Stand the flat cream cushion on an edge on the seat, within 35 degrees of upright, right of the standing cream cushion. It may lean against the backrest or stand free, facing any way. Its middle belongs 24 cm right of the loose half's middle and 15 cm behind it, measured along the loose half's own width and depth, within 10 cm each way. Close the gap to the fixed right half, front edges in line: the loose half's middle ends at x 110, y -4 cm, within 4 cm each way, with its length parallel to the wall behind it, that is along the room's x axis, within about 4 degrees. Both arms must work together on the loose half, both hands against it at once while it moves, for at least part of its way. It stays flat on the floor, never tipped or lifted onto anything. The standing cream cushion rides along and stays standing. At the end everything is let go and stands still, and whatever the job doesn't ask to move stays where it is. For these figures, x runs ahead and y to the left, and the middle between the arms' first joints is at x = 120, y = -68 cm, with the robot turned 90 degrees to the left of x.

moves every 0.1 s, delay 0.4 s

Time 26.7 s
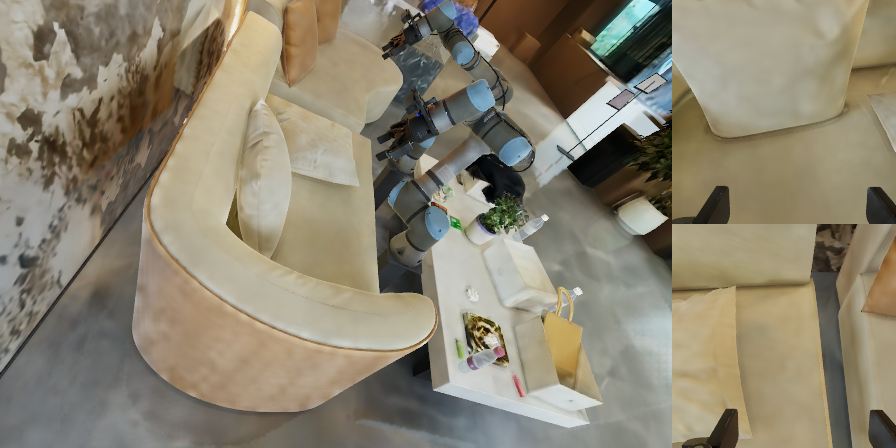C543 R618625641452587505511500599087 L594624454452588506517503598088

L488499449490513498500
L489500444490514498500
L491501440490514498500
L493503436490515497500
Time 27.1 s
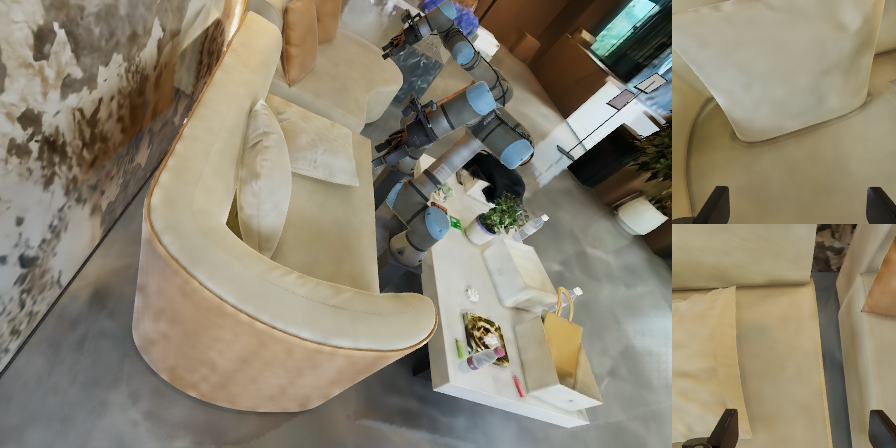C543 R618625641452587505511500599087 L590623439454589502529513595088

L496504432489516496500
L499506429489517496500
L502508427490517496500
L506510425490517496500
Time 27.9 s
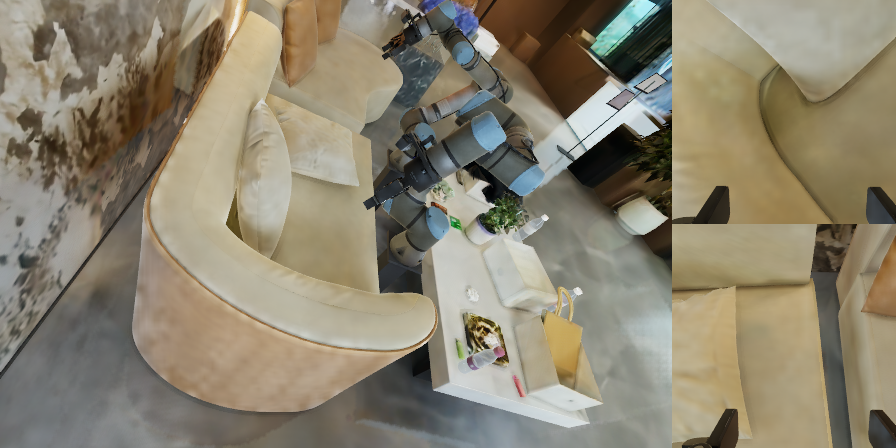C543 R618625641452587505511500599087 L587627392461592496565530570088

L524518427492517495500
L526518430492517495500
L529519434493516495500
L530519438494515496500
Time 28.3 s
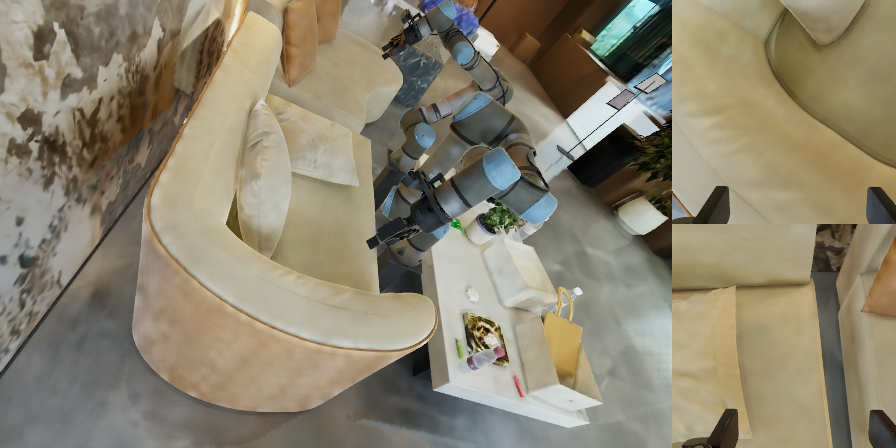C543 R618625641452587505511500599087 L593632364466594493580533549088

L531519442494515496500
L531518446495514496500
L530518452495513496500
L529517458496511497500
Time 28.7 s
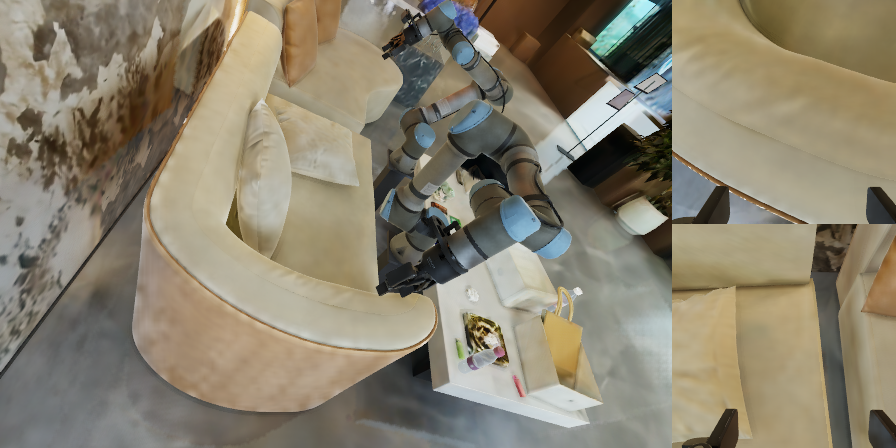C543 R618625641452587505511500599087 L603638339470595491591531529088

L526516464497510497500
L523513469498508497500
L519511476498506498500
L514508482498504499500
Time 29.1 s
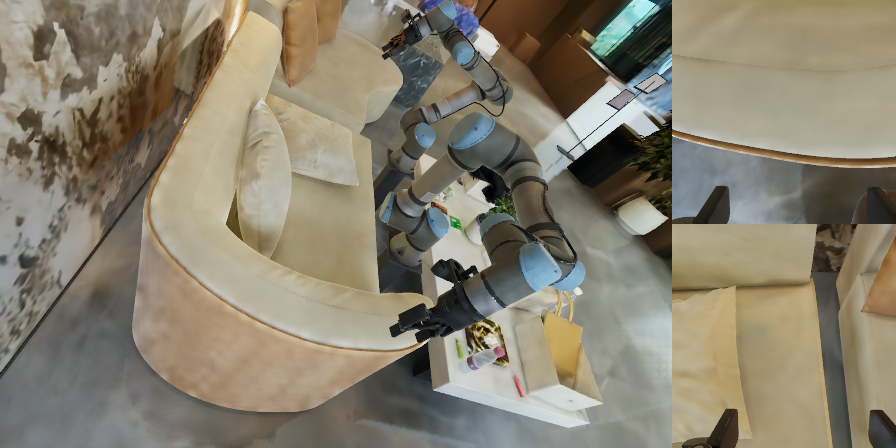C543 R618625641452587505511500599087 L614645322473596490595528511088

L509505489499503499500
L503503495
L502501498
hold
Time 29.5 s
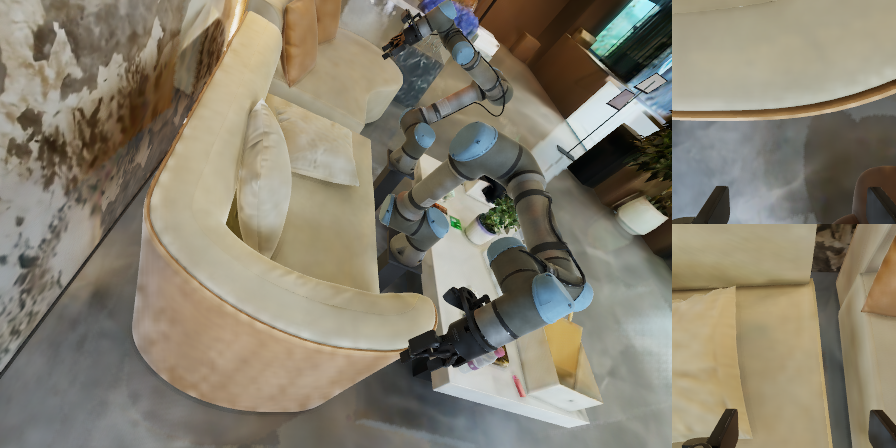C543 R618625641452587505511500599087 L621649312474596490597526502088

hold
hold
hold
R494500496
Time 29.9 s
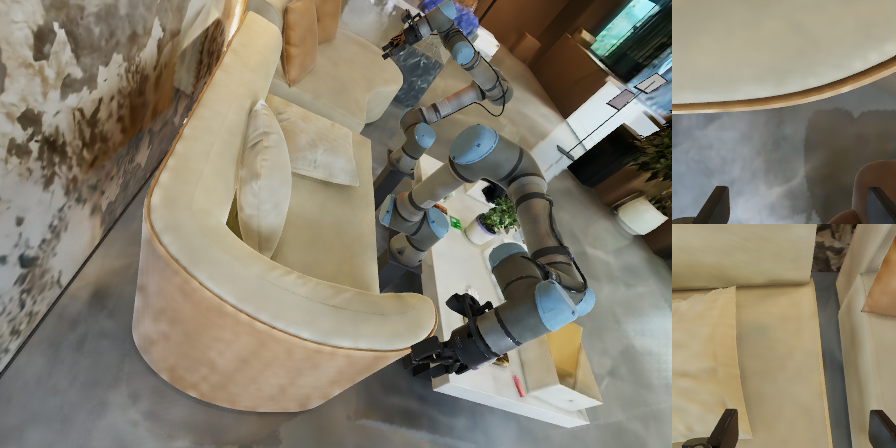C543 R618625641452587505511500599087 L622650311475596490597525500088

R478500486498500501500
R453501469495500502500
R431505451492500502500
R415511432490499502500
R405519414488499501500
R402529398487499501500
R406540385486499500500
R416551377486498499500
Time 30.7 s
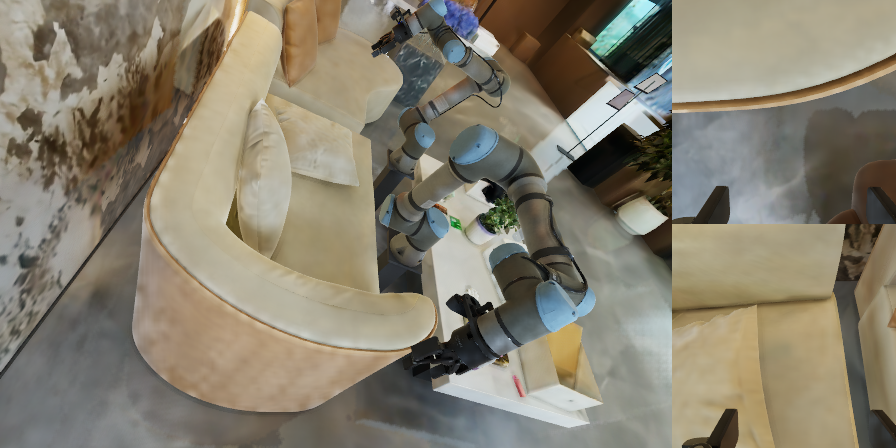C543 R596626625450586498511508599087 L622650311475596490597525500088

R450535420491499499500
R459540420492499499500
R463546412491499499500
R459565386489498497500
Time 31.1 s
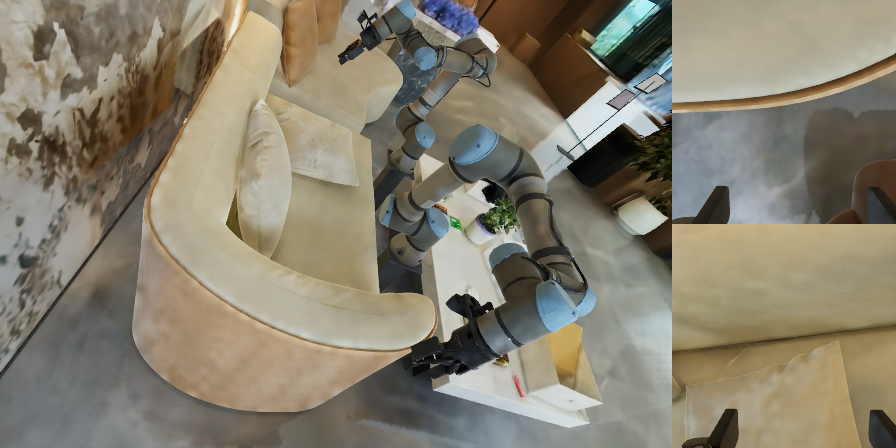C543 R562640585449584483509525596087 L622650311475596490597525500088

R473558404490499497500
R484547426493499497500
R492530454496499498500
R497513480
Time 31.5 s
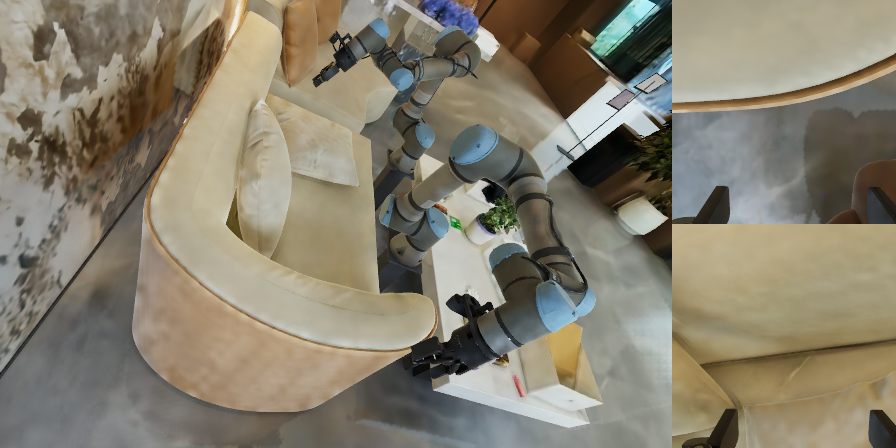C543 R547657552451583472508536593087 L622650311475596490597525500088

R500502495
R500499499
hold
hold
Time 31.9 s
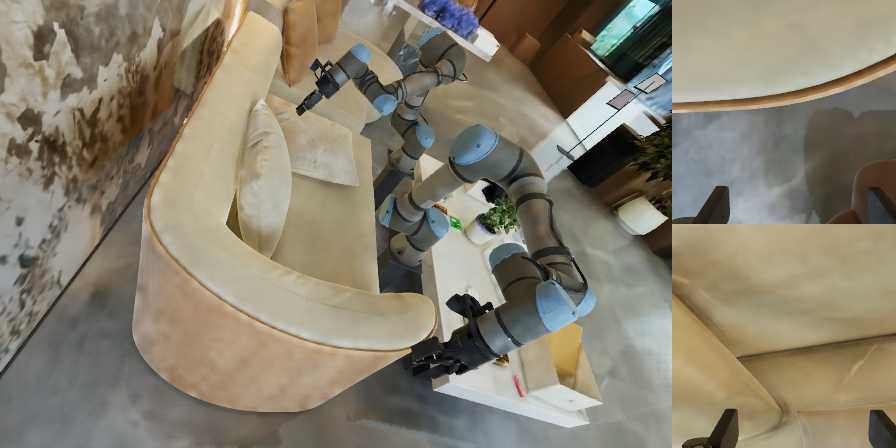C543 R543670532454582466508542591087 L622650311475596490597525500088

R496503495500500500460 L497505502502500500460
R493506492500500500460 L495511503505500500460
R493507493500500500460 L495511502505500500460
R492507493500500500460 L494510502505500500460
R491507492500500500460 L493511503505500500460
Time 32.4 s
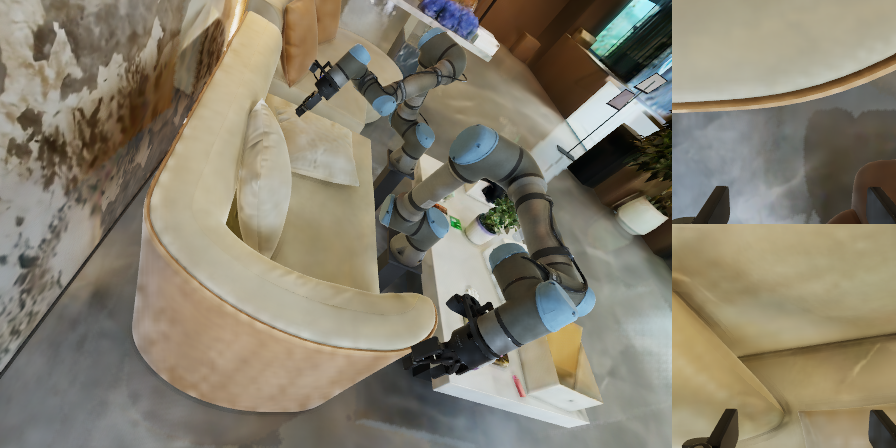C543 R542670532454582466508542591086 L622650311475596490597525500088

R489509490500500500460 L492514504506500500460
R490509491500500500467 L492515503506500500466
R489509491500500500483 L492515503507500500483
R492507493500500501493 L494511502505500500493
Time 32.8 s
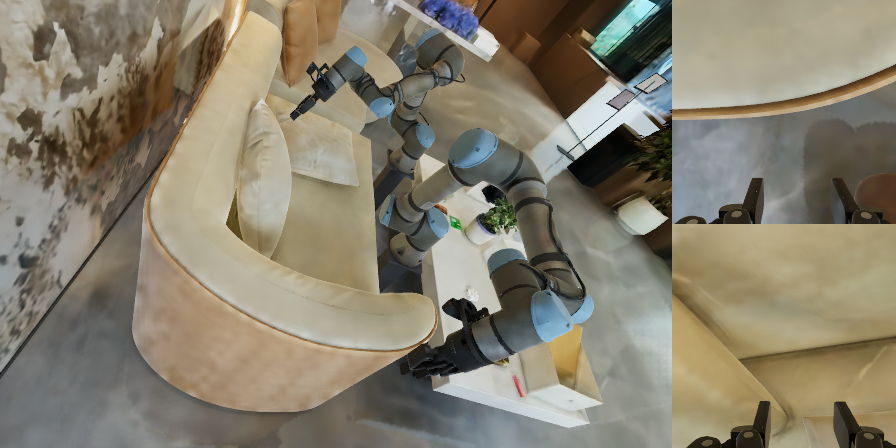C543 R539673529454582466508542591033 L620654312475597497597525502035

R492507493 L494510503505500500500
R492508492 L494511503505500500500
R490510491 L492514504506500500500
R490509490 L493514503506500500500
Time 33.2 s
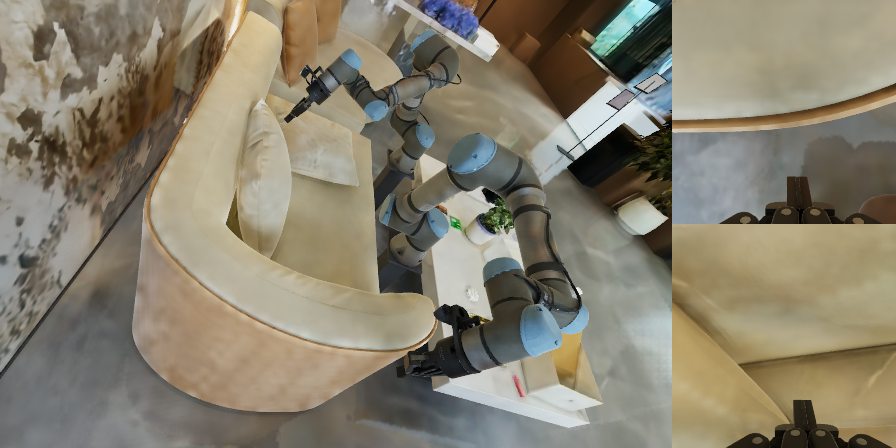C543 R536676526454582466508542590000 L618660312475597505597524504000

R490509491 L492513503506500500500
R491507492 L494511502505500500500
R492506493 L495508502504500500500
R493506494 L497505502
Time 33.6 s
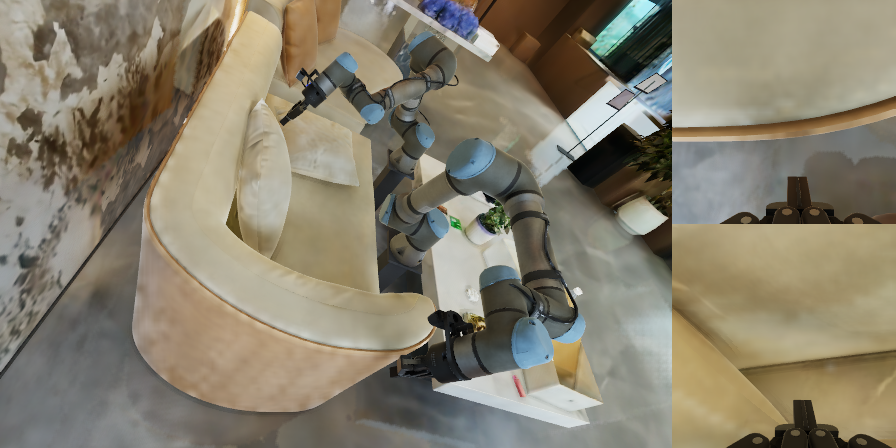C543 R533679523454582466508542590000 L616664314476596511597524506000

R493507494 L496504502
R493506494 L497504502501500500500
R494505494 L497504501
R495506495 L498504501502500500500
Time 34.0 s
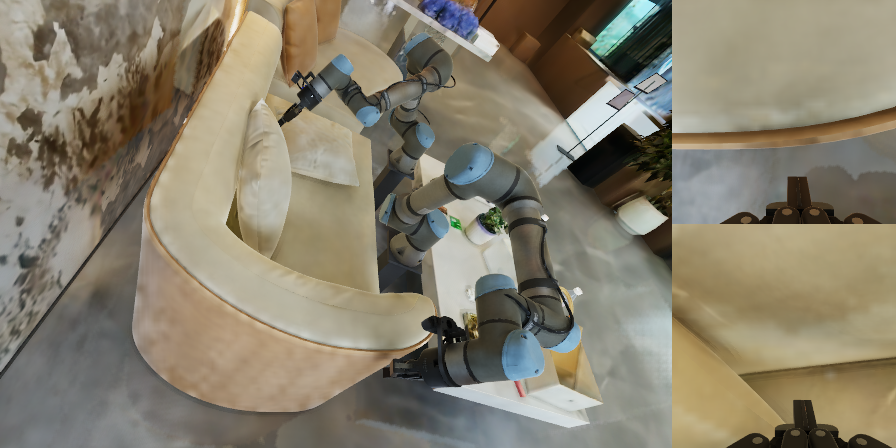C543 R530681520454582466508542590000 L615667314476596516597523507000

R496505496 L497502501
R495504496 L497502501502500500500
R496503496 L497502501
R496504497 L498502501
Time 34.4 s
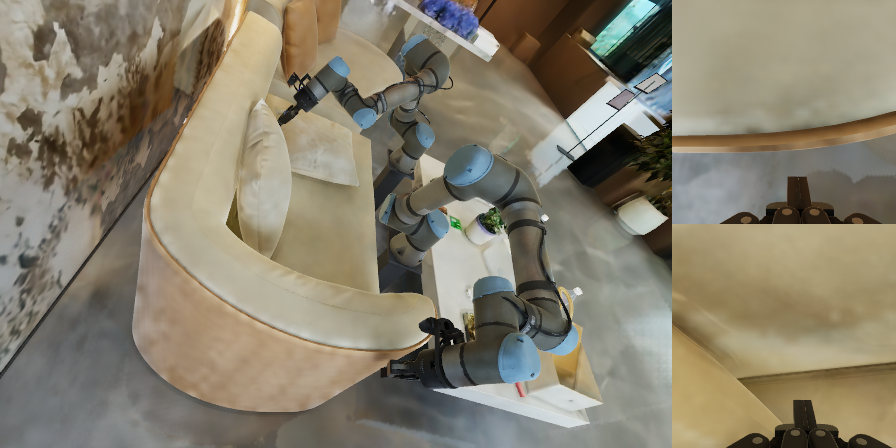C543 R527683518454582466508542590000 L614669314476595517597523507000

R497504497 L498502501
R498503498 L498502501
R498503498 L498501501
R498503498 L499501501
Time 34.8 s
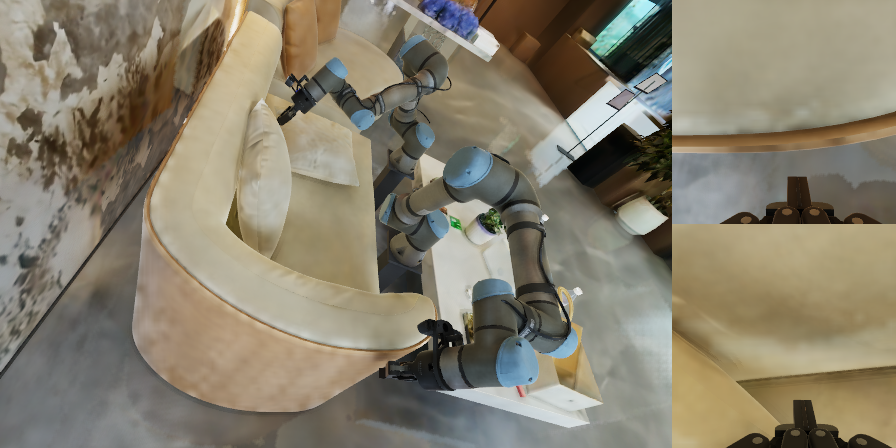C543 R526684517454582466508542590000 L614669314476595519597523508000

R497503498
R498502498
R498502498
R498502498
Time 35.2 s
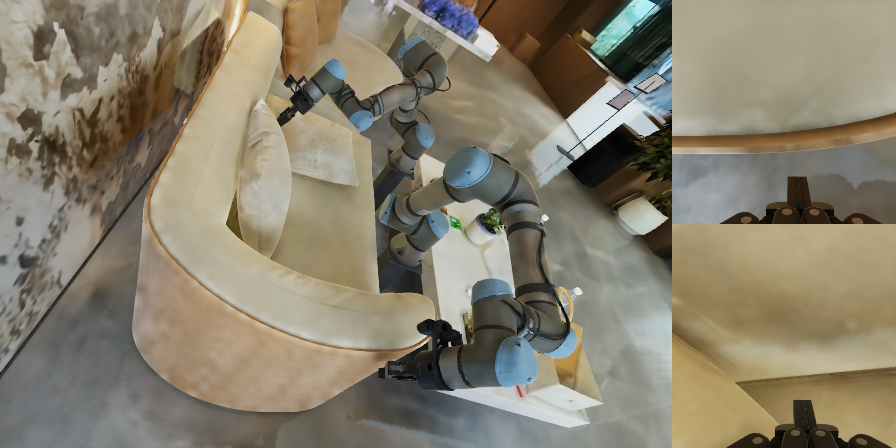C543 R525685516454582466508542590000 L613670314476595519597523508000

R498502498
R498503498
R498503498
R498503498
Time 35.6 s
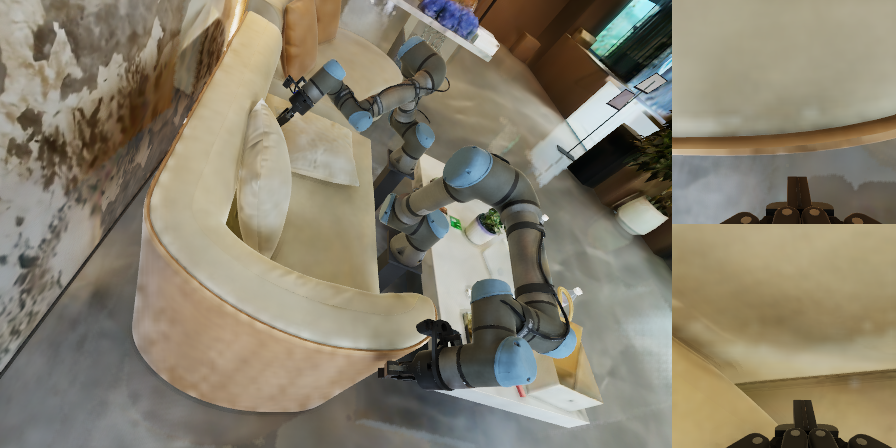C543 R524685516454582466508542590000 L613670315476595519597523508000

R498502498
R498503498
R498502499
R499502499
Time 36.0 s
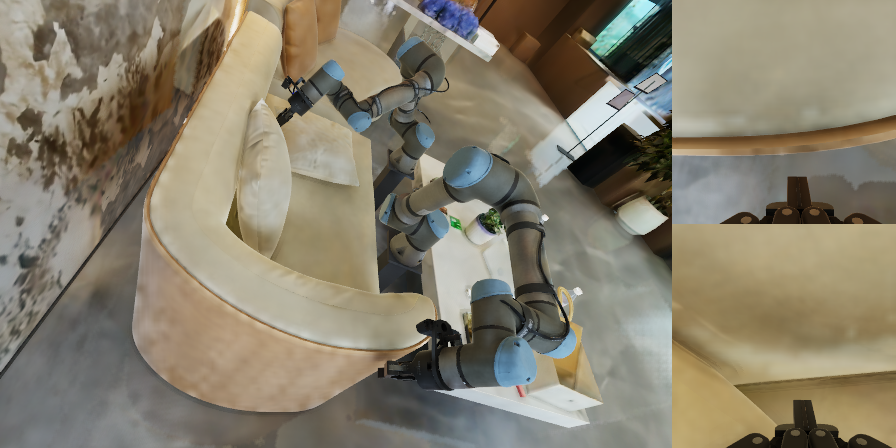C543 R524686515454582466508542590000 L613670315476595519597523508000

hold
hold
hold
hold
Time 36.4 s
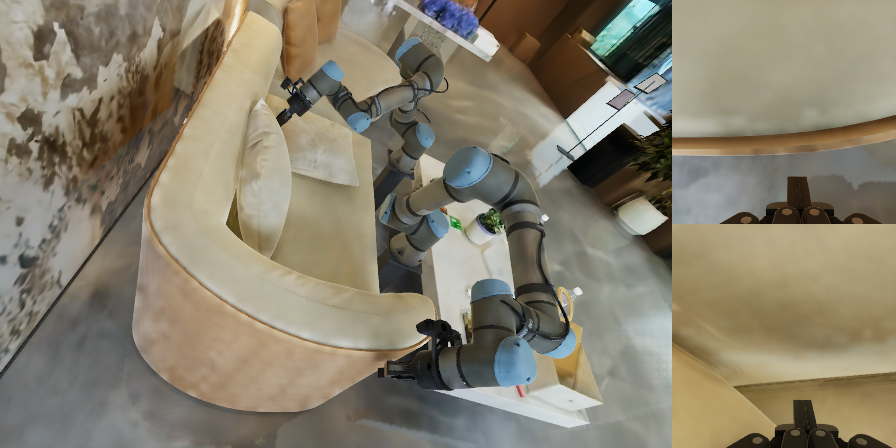C543 R523686515454582466508542590000 L613670315476595519597523508000

hold
R499500500 L499500501
R498500500 L499500502
R498500500 L499500502
R498500501 L500499502
R497500501 L500499503
R497500501 L500499503
R497500501 L499499502
R498500501 L499499502
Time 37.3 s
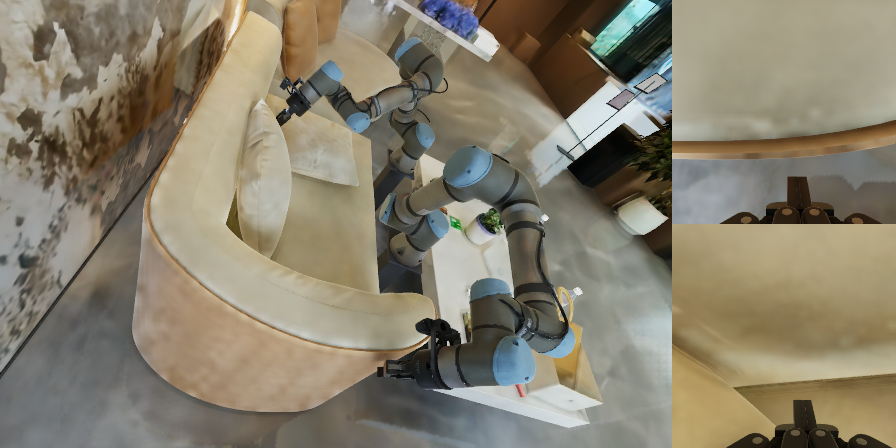C543 R523686514454582466508542590000 L613670315476595519597523508000

R498500501 L500499502
R498500501 L500499503
R497500501 L500499502
R497500501 L499499502
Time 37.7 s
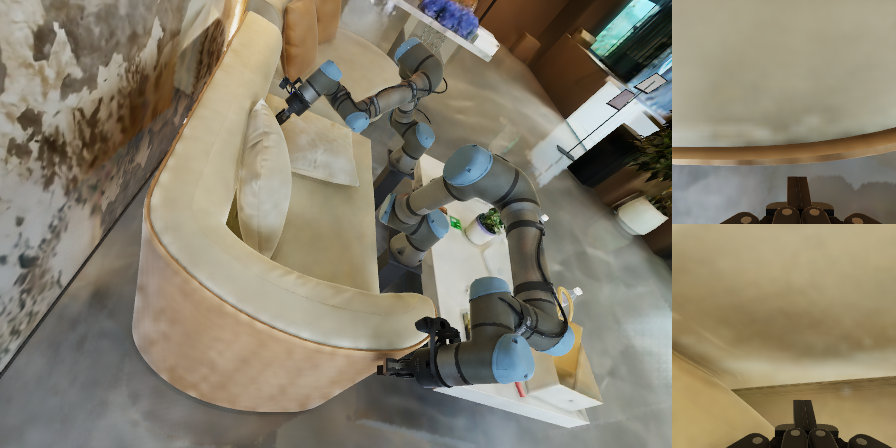C543 R522686515454582466508542591000 L613670316476595519597523508000

R497500501 L499499502
R497500501 L499500503
R497500500 L500500503
R498501500 L500499503
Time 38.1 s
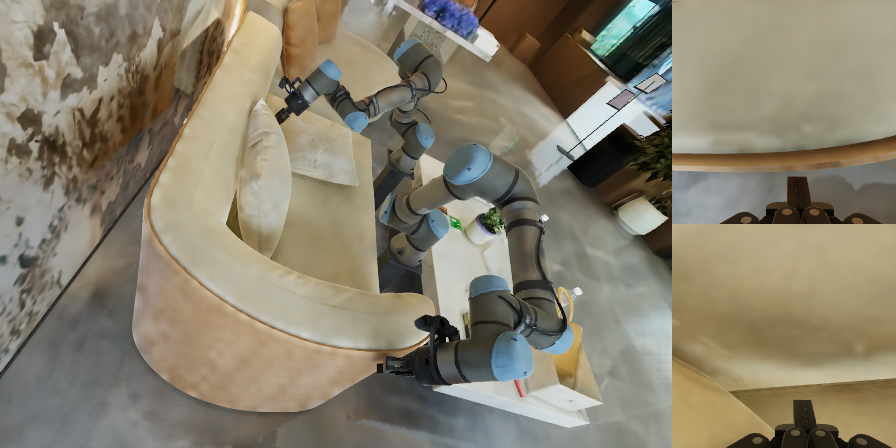C543 R521686515454582466508542591000 L613670317476595519597523508000

R498501501 L500499502
R498500501 L500499502
R497499501 L500500502
R497500501 L499499503
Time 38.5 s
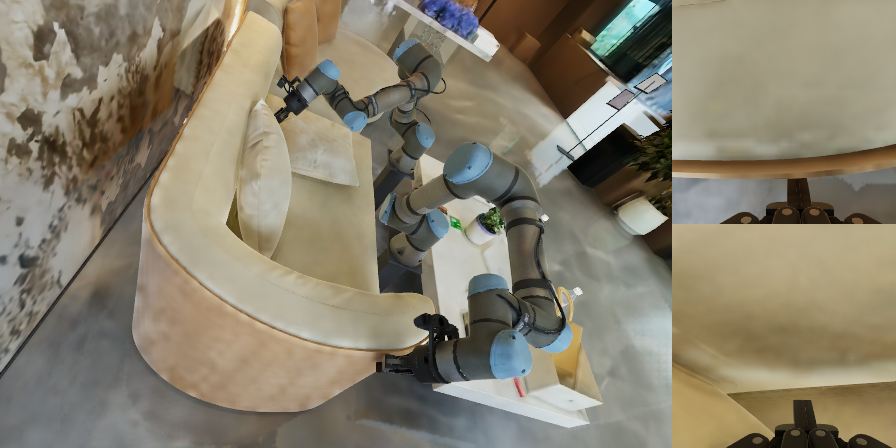C543 R520686515454582466508542591000 L612670318476595519597523508000

R497500501 L499499502
R497500501 L499499502
R497500500 L500499502
R498501501 L500499503
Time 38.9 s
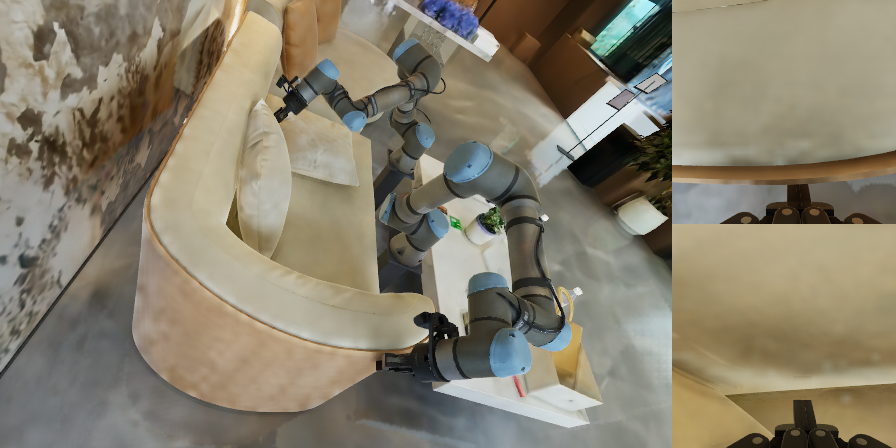C543 R519686515454582466508542591000 L612670319476595519597523508000

R498500501 L500499503
R497500501 L499499502
R497500501 L499499503
R500500500 L500500500
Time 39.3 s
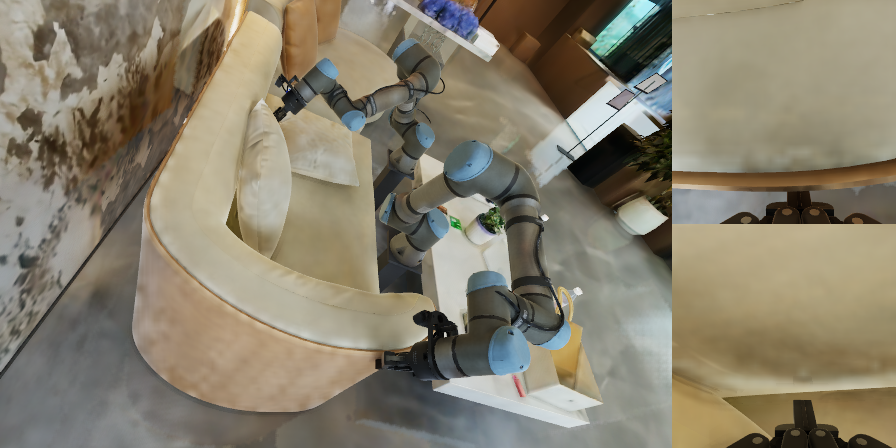C543 R518686515454582466508542591000 L612670320476595519597523508000

R500500500
L500500499
L500500498
hold
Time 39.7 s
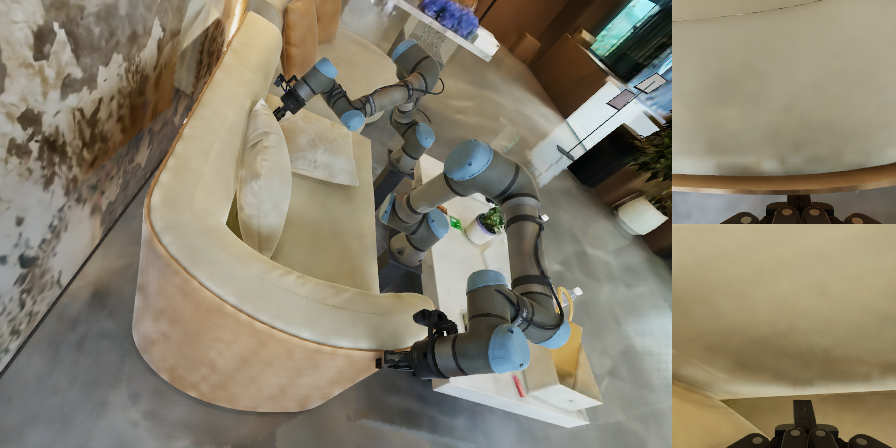C543 R518686515454582466508542591000 L612670320476595519597523508000

hold
hold
hold
R499500500
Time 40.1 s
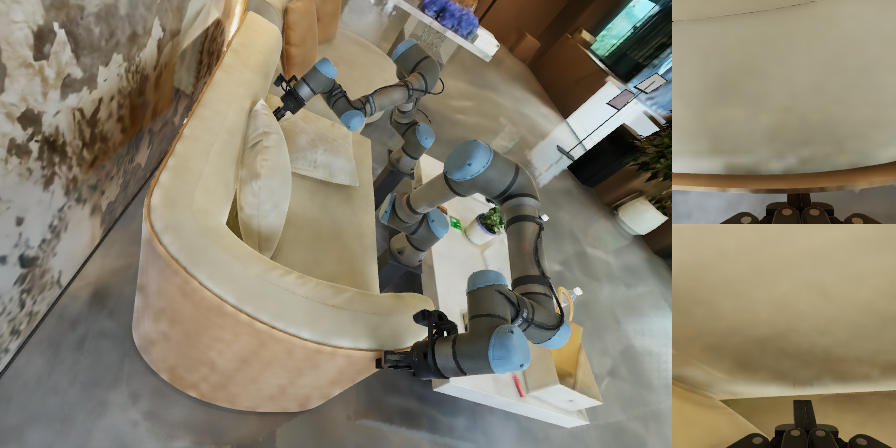C543 R518686515454582466508542591000 L612670319476595519597523508000

R498500500
R497500500
R497500501
R497500501
R498500500
R497501500
R497501500
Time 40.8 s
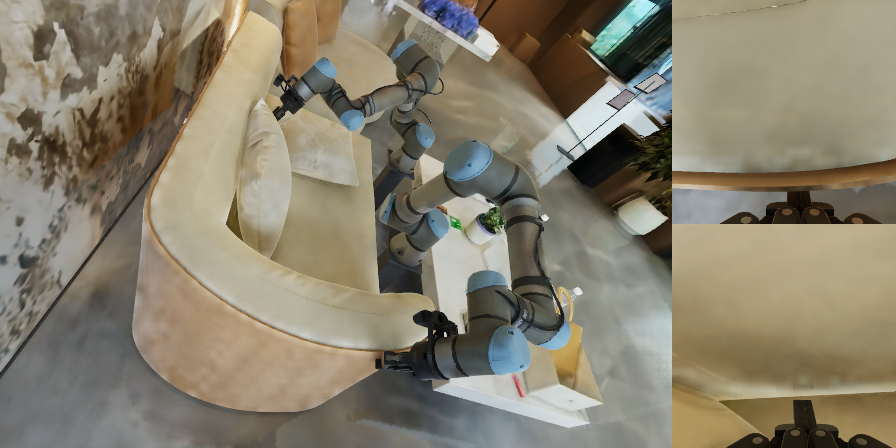C543 R517686515454582466508542590000 L612670319476595519597523508000

R497500500
R500500500
hold
R501500500
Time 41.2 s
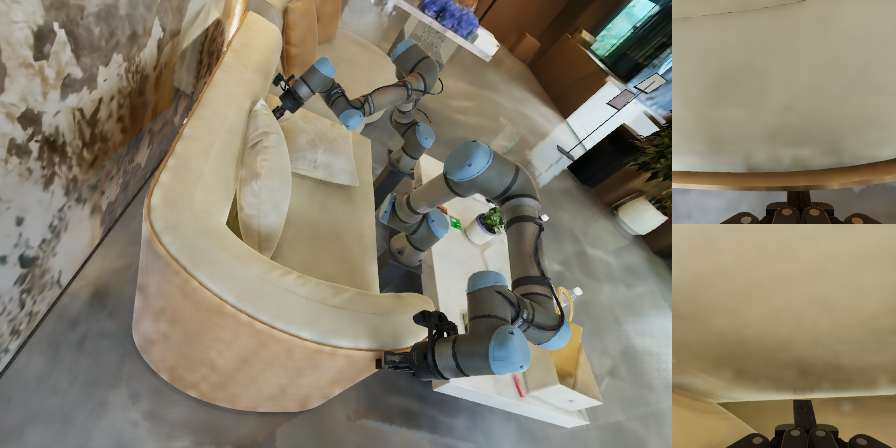C543 R516686515454582466508542590000 L612670319476595519597523508000

R501499501
hold
R501498500
hold
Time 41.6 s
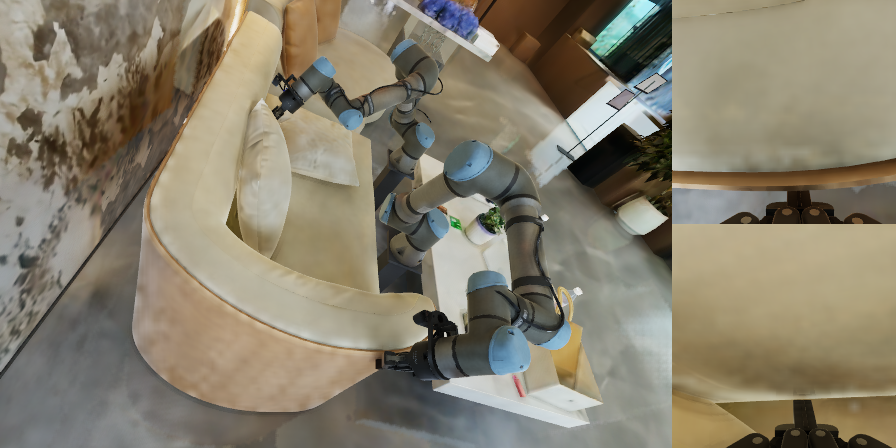C543 R516686515454582466508542590000 L612670319476595519597523508000

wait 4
R501500501 L499500500
L498500500
R501499501 L497500500
R501499501 L496500500
R501499502 L496499500
R502500502 L496499500
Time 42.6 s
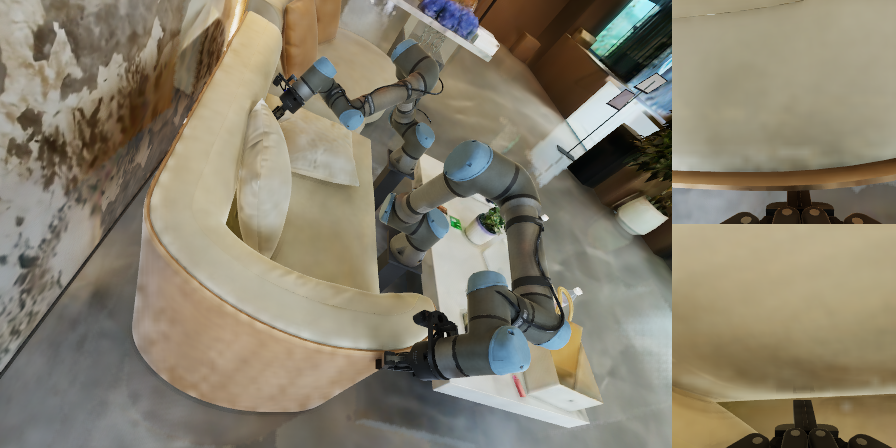C543 R517686515454582466508542590000 L612670319476595519597523508000

L497500500
R500500501 L498500502
R498500501 L498500503
R497500501 L498500503
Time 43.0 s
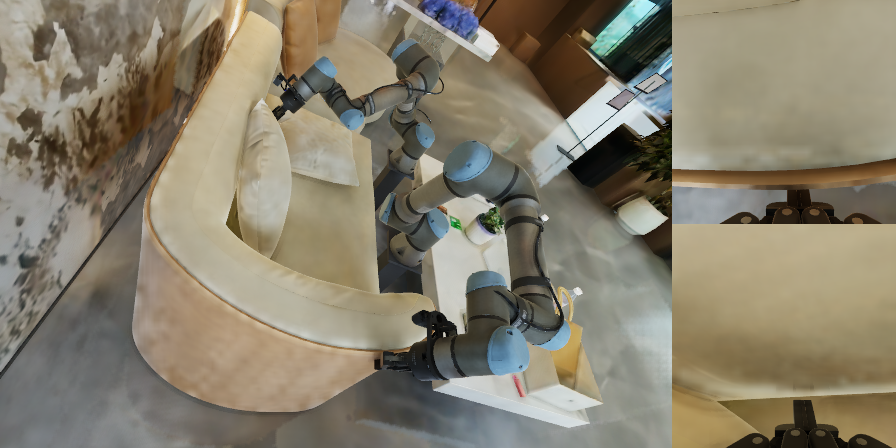C543 R517686515454582466508542590000 L611669319476595519597523508000

R497501500 L499499502
R498502501 L499499503
R499501501 L499499503
R499501502 L498499503
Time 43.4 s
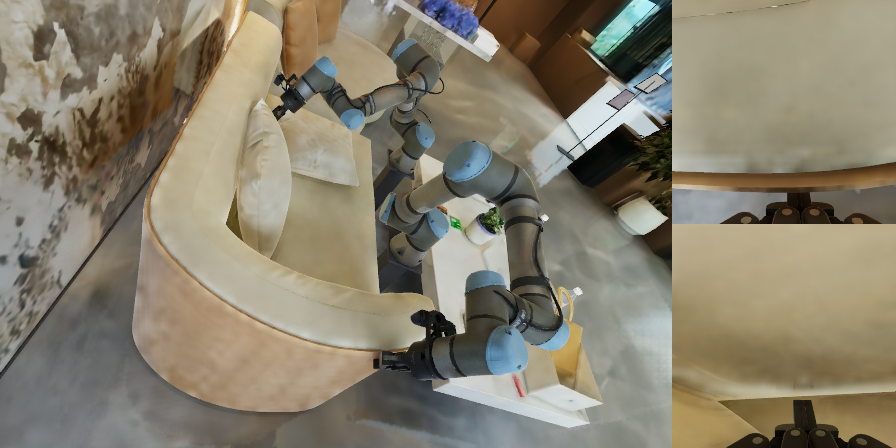C543 R517685516453582466508542590000 L611670319476595519597523508000

R499500502 L498499503
R498500502 L498499504
L498499504
L498499504
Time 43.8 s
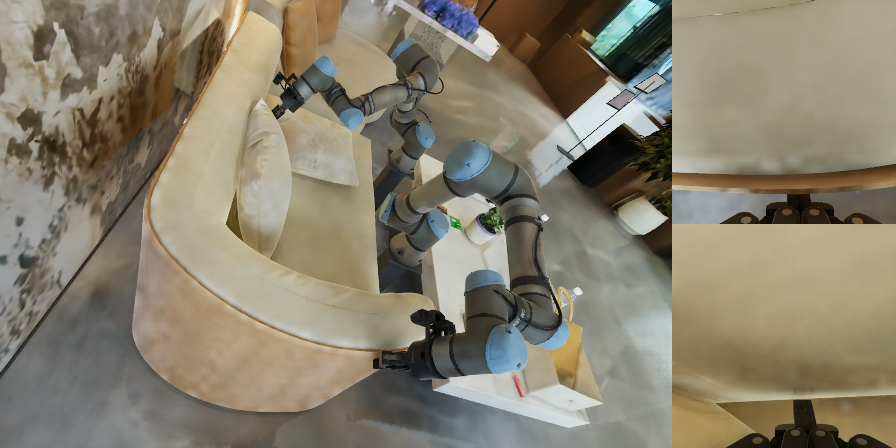C543 R516686516453582466508542590000 L611670319476595519597523508000

L498499503
L498499503
L498499503
L498499503
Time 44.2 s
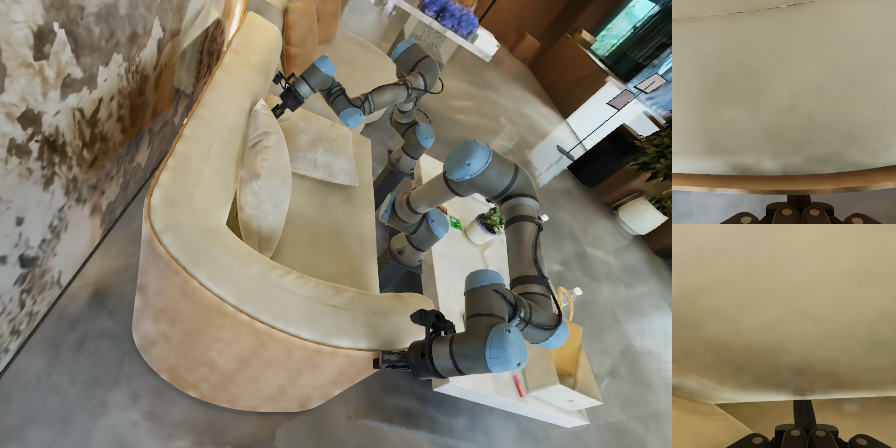C543 R516685516454582466508542590000 L611670319476595519597523508000

L498499503
L498499503
R499499502 L498498504
R498499503 L497498504
R497499504 L496498504
R497498504 L496498505
R496498505 L496498505
R496498505 L495498505
R495498506 L495497505
R495497506 L494497506
R494497507 L494497506
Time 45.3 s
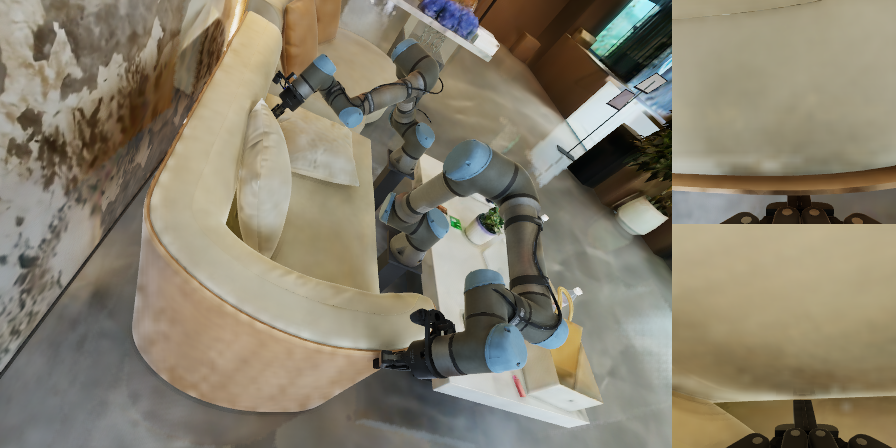C543 R516685516454582466507542591000 L611670320476595519597523508000

R494497507 L493497507
R493497508 L492497507
R493497508 L492497508
R493497509 L492497508
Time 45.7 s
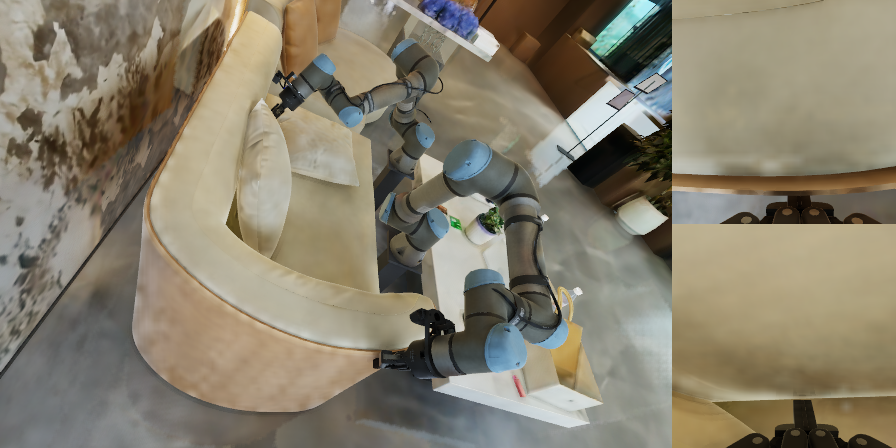C543 R516685517455582466507542591000 L611670320477595518597522508000

R493497508 L492497508
R493497508 L492497508
R493498509 L492497508
R493497509 L492497508
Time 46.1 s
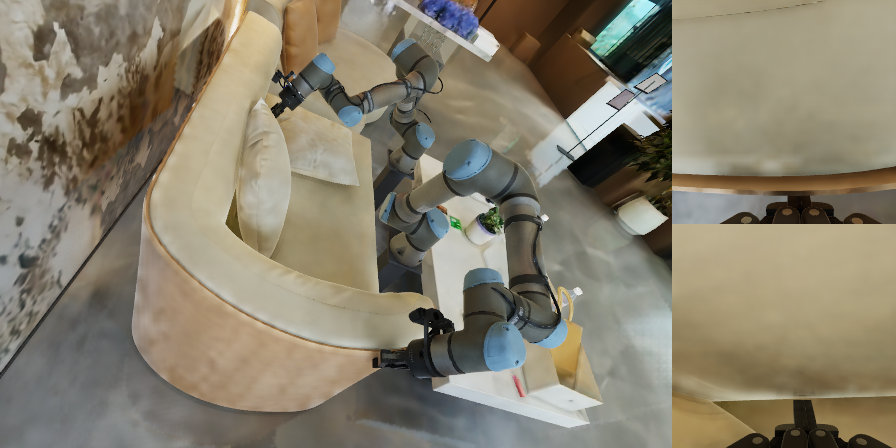C543 R516685517455582465507542591000 L610670320477596518597522508000

R493497508 L492497508
R493498509 L492497508
R493498509 L492497508
R493498508 L492497508
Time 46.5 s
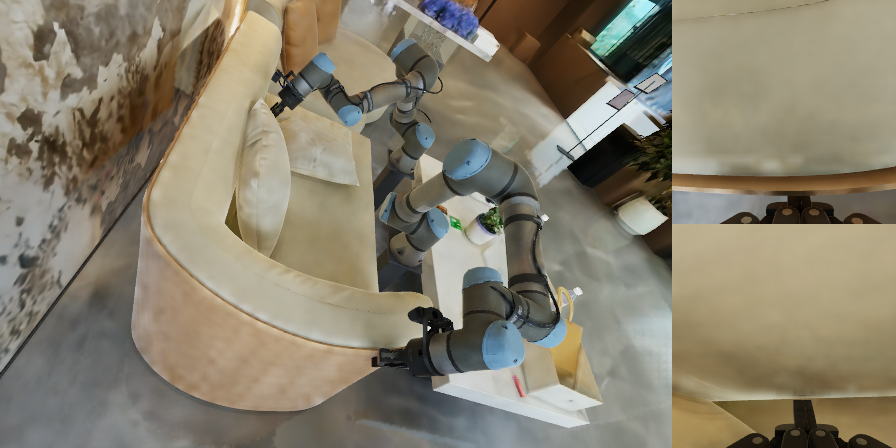C543 R515685518455582465507542590000 L609670320477596518597522508000

R493498508 L492497508
R493497509 L492497509
R493497509 L493497509
R493497509 L492497509
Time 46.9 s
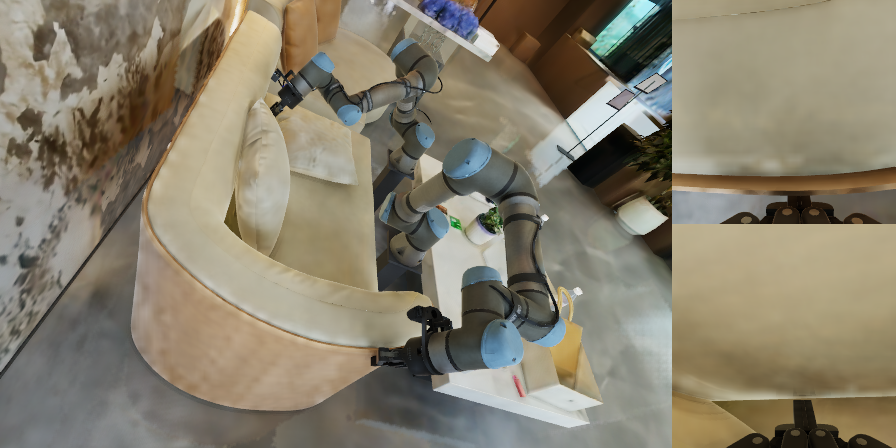C543 R515685518455582465507542590000 L609670321477596518597522508000

R493497509 L493497508
R493497508 L493497508
R493498508 L493497508
R493498509 L492497508
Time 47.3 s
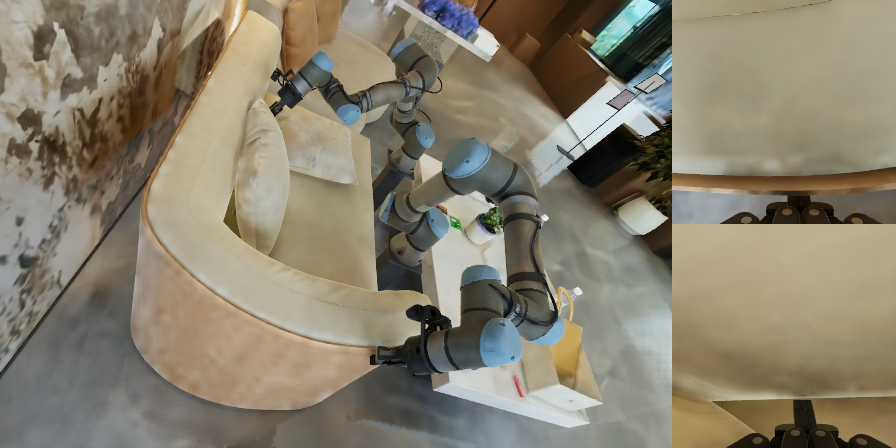C543 R514685519455582465507542590000 L608669321477596518597522508000

R493497509 L492497509
R493497509 L492497509
R493497509 L493497508
R493498508 L493497508
R493498508 L493497508
